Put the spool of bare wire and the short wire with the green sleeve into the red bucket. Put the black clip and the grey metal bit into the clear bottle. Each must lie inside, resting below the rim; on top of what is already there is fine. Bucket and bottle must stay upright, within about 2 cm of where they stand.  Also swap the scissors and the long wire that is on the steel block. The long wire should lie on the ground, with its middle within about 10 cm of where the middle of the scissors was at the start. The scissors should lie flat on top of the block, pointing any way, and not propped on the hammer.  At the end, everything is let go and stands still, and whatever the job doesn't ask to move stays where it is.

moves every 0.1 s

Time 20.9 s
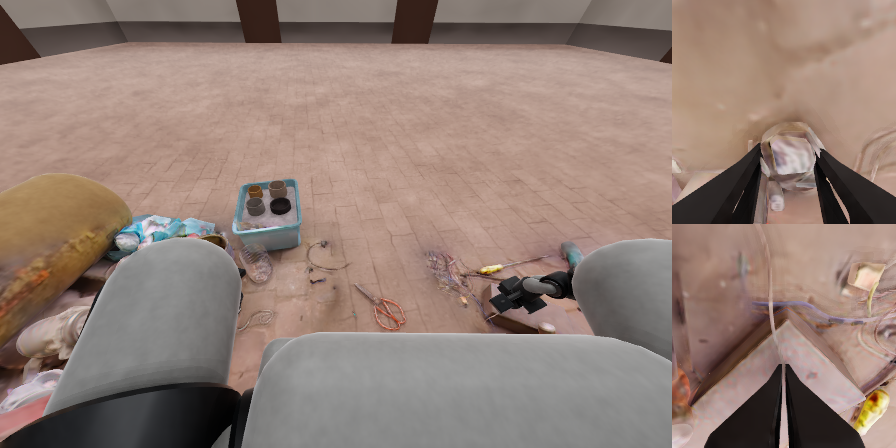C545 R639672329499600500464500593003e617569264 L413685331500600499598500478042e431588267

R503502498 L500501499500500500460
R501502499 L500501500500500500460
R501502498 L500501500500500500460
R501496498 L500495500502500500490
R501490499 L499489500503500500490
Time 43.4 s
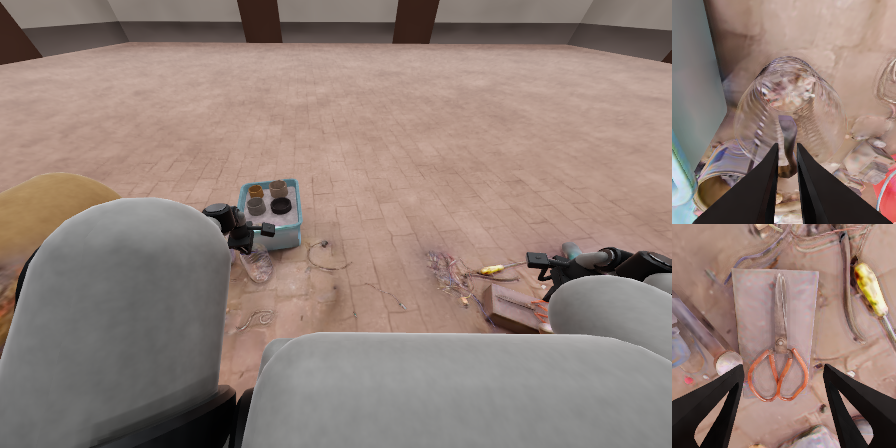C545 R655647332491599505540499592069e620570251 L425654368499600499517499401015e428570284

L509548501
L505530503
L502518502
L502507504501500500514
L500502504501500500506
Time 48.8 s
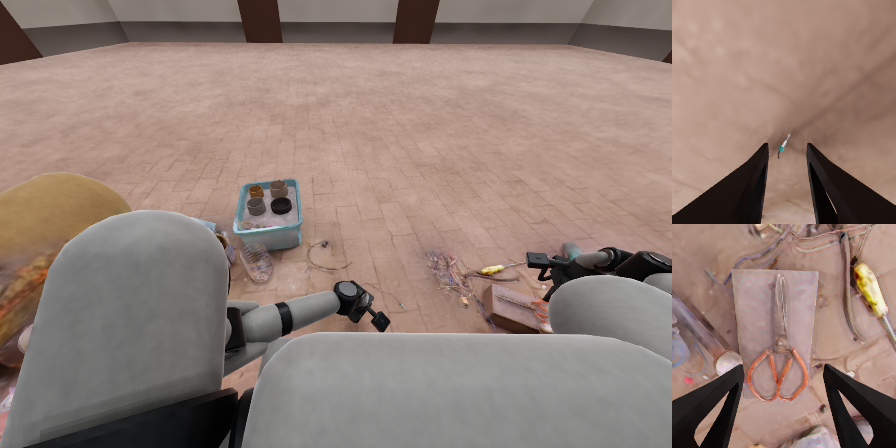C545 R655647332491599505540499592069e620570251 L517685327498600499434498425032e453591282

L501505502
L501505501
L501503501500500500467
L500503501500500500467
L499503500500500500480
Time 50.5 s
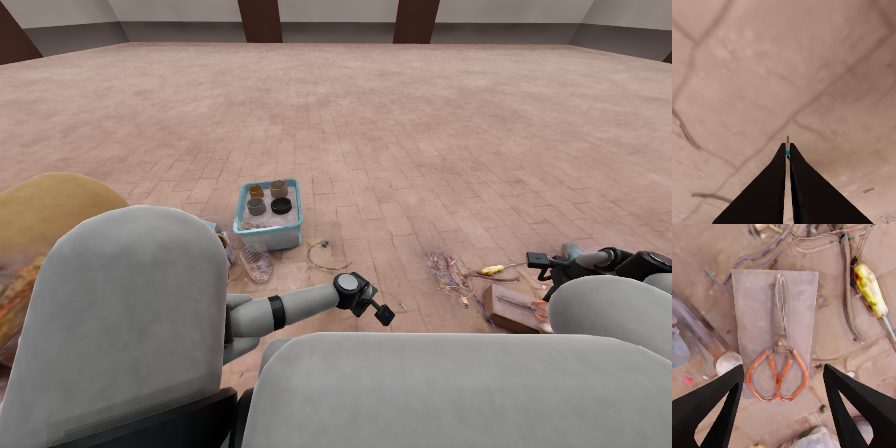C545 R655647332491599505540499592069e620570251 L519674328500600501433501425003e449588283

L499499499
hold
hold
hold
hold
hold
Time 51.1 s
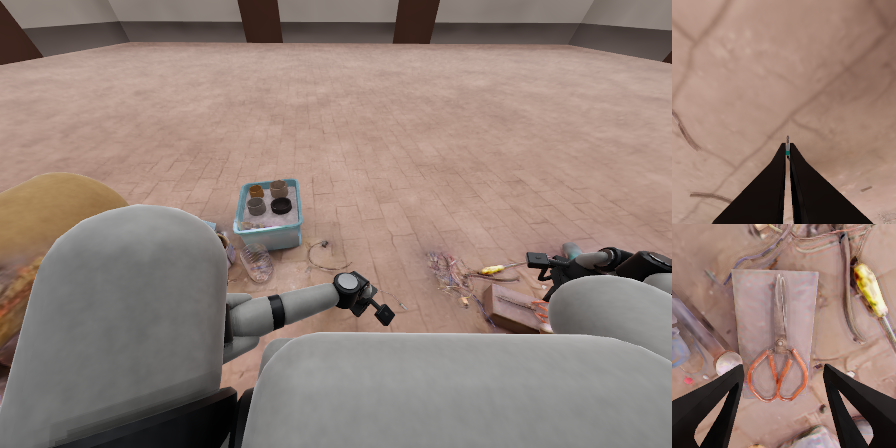C545 R655647332491599505540499592069e620570251 L519674328499600500434500425003e448587283

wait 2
L487497497
L475494494
L453490491500499501497
L439488489
L432485489501498501497
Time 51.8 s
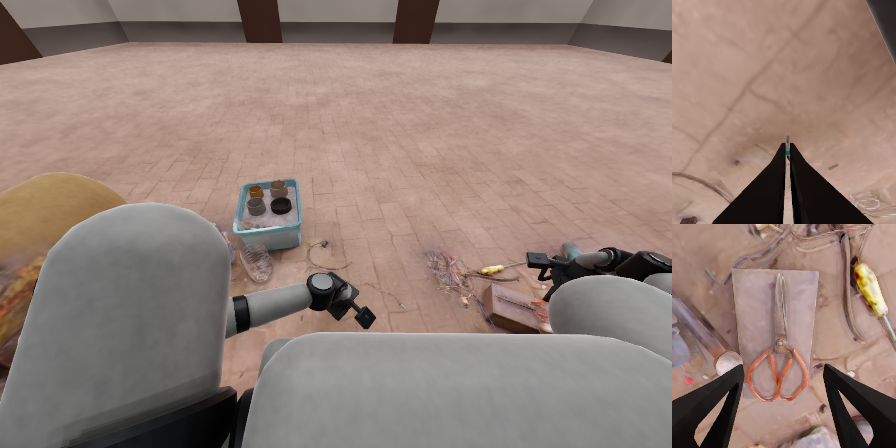C545 R655647332491599505540499592069e620570251 L501668323500600498435498424003e434578278

L430485488
L431484489
L431484489501499500497
L430484489
L431483488501498501497
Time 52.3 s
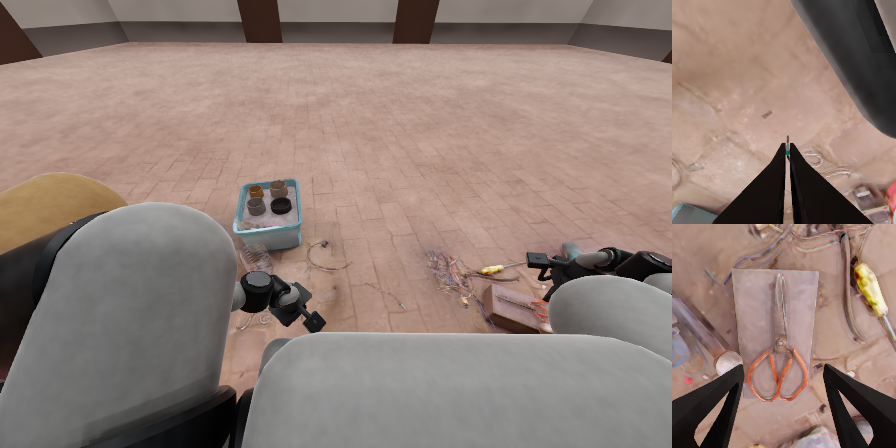C545 R655647332491599505540499592069e620570251 L468660316500600498437499423003e416555269

L432482488
L433482489501499500497
L432482490501499500497
L431482489501498501497
L428484488501497502497
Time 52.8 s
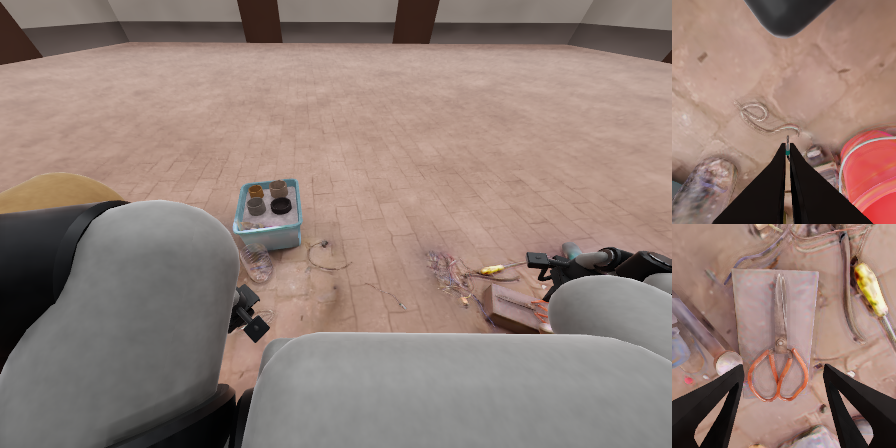C545 R655647332491599505540499592069e620570251 L437651309500600498438499421003e411532261

L430485488
L431488488
L431491488500498500497
L431495487
L432498486
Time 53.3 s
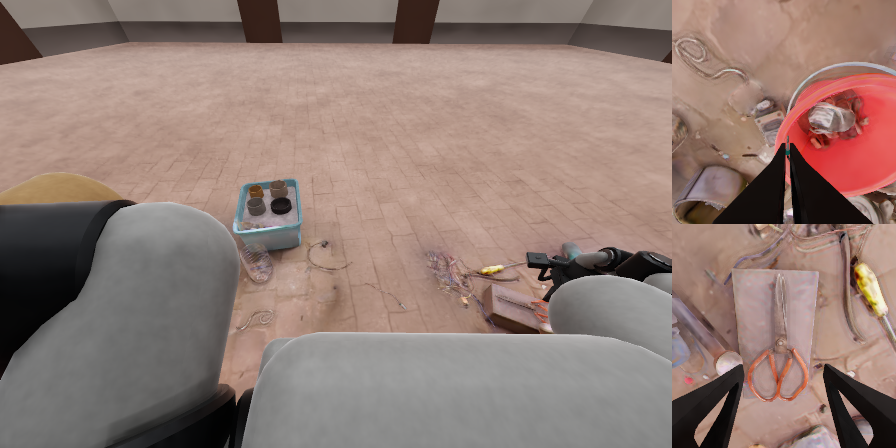C545 R655647332491599505540499592069e620570251 L402645304500600499441499420003e411524258

L436504482500499500497
L438506482
L456525487
L478545492499499498497
L501555494499500496497
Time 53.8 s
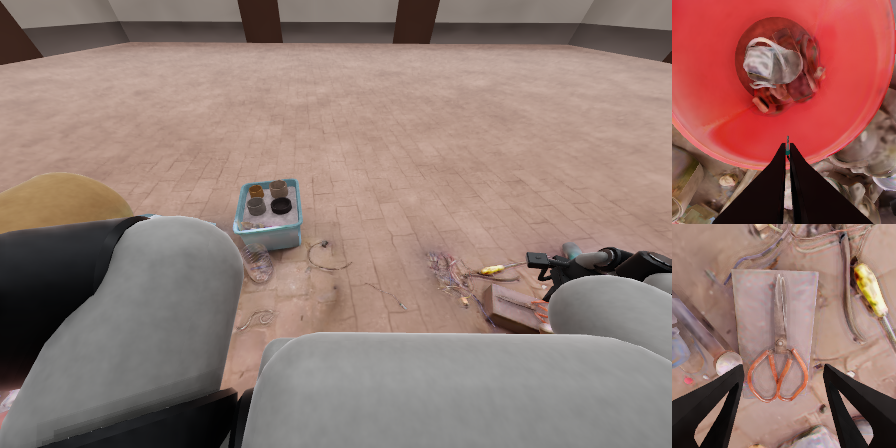C545 R655647332491599505540499592069e620570251 L376653299497600499443498418003e410535261

L510553494499501497497
L506534496
L502520500
L502510501501500499515
L498503500501500499515
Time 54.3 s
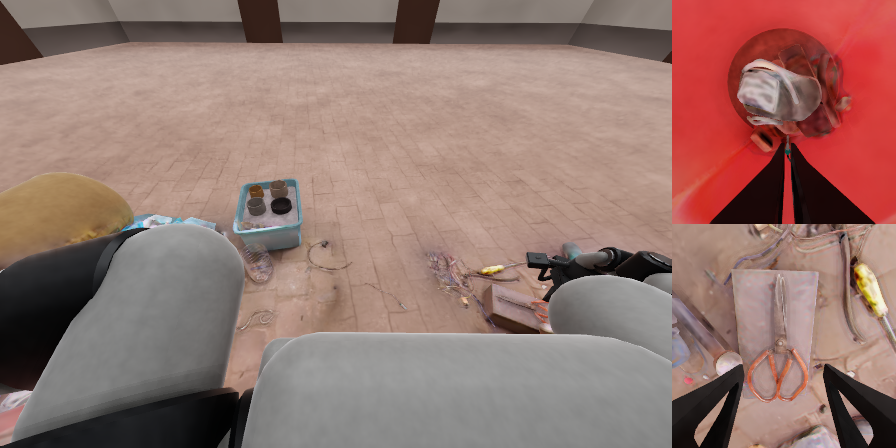C545 R655647332491599505540499592069e620570251 L379666299499600499442499419010e411548263

L500502498500500499512
L499502497
L500502497
L500502498
L500502498
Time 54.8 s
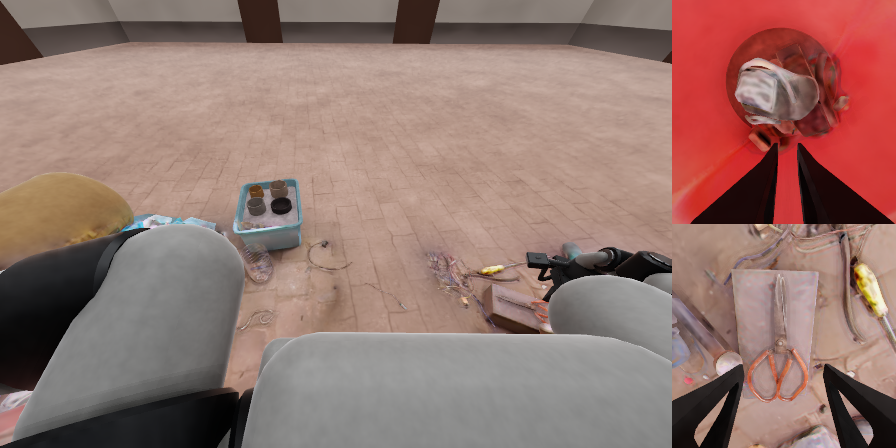C545 R655647332491599505540499592069e620570251 L379666298500600499442499418016e411548263

hold
hold
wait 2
L500491500
L500481500
L500464501
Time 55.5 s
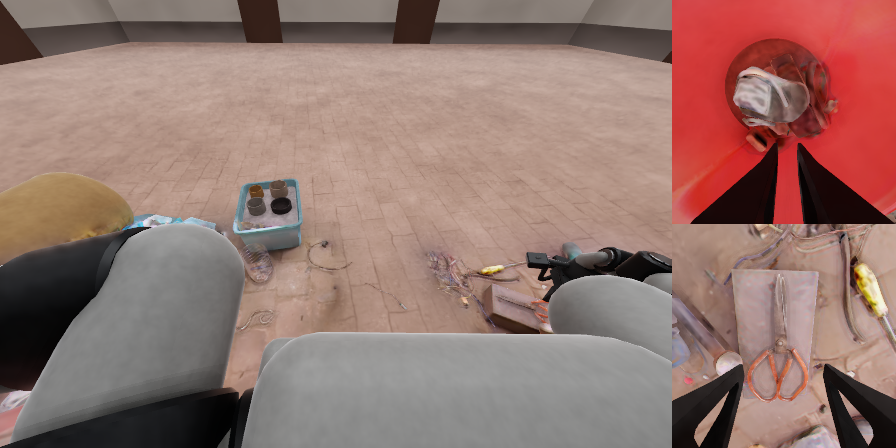C545 R655647332491599505540499592069e620570251 L380662296501600498442499419016e411543262

L497450505
L495445505501500502534
L493446503500500502534
L497460501500499501540
L499471501500499501524
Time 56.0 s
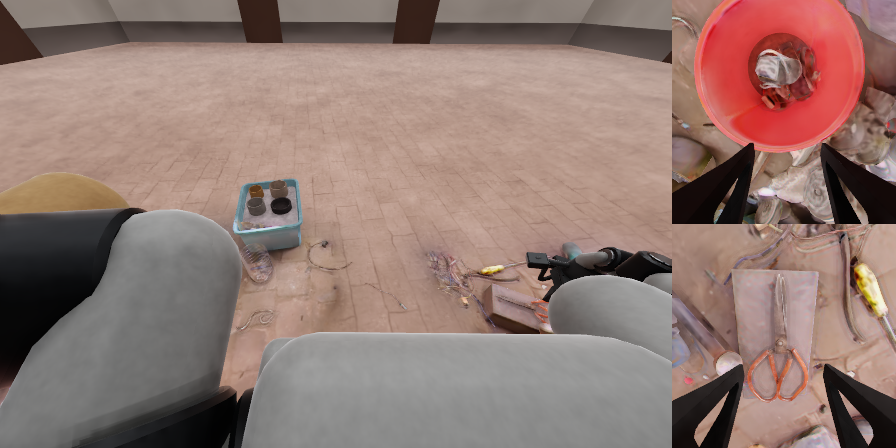C545 R655647332491599505540499592069e620570251 L378639298499600500442499418062e411525259

L501487499499500500513
L502496500
L502501501
L502501501
L502501501
L502501501
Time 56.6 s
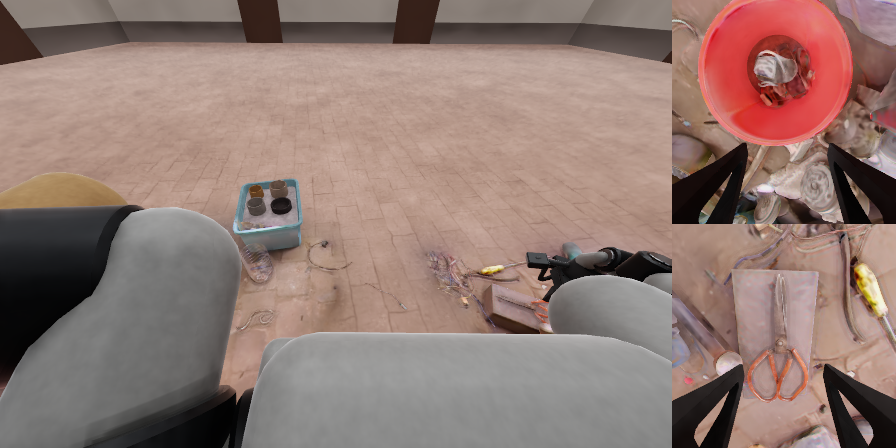C545 R655647332491599505540499592069e620570251 L378637297499600498442498419068e411522258

hold
hold
hold
hold
hold
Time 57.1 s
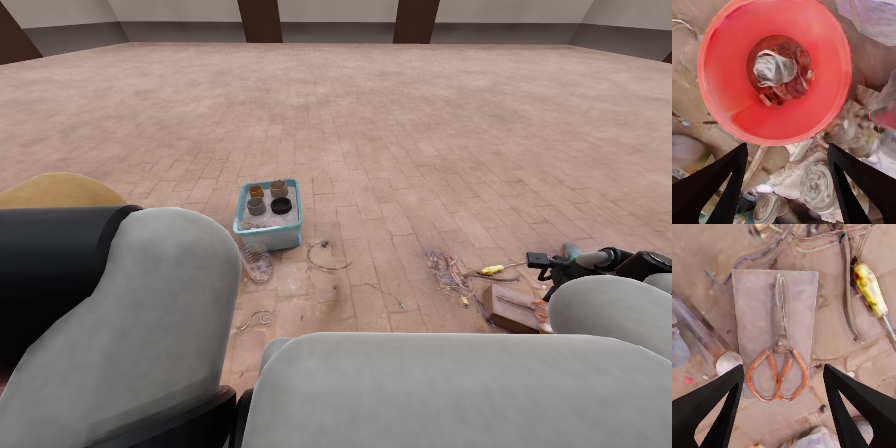C545 R655647332491599505540499592069e620570251 L378637297499600498442498418068e411522258

hold
hold
hold
hold
hold
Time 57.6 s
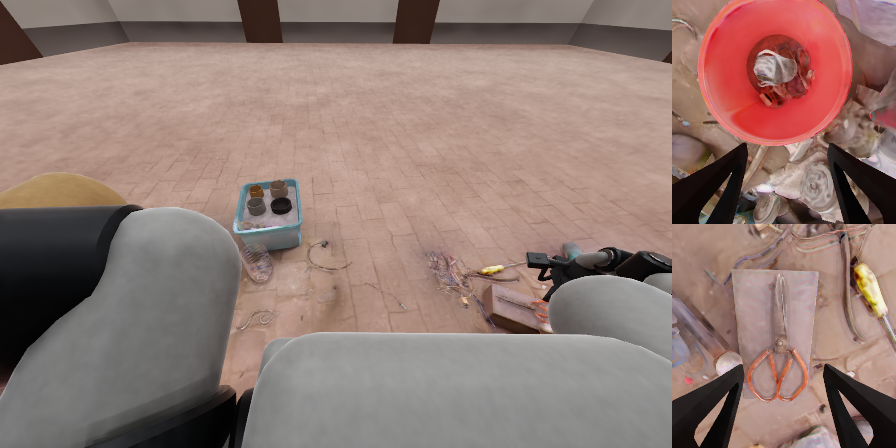C545 R655647332491599505540499592069e620570251 L378637297499600498442498418068e411522258

hold
hold
hold
hold
hold
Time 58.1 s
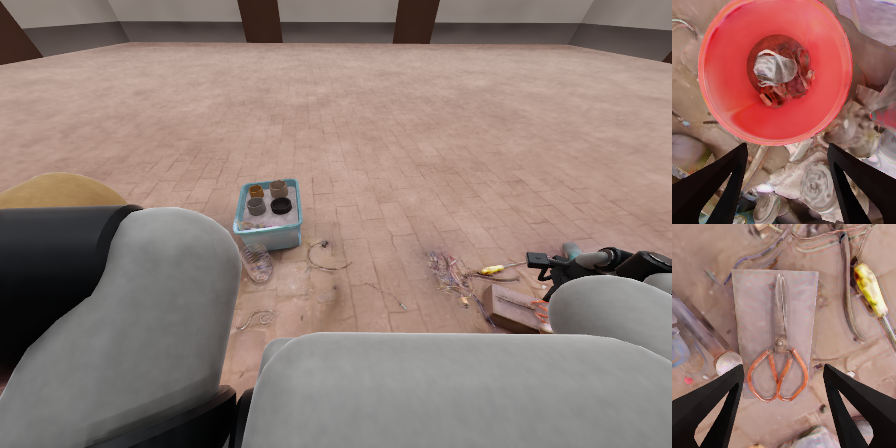C545 R655647332491599505540499592069e620570251 L378637297499600498442498418068e411522258

done
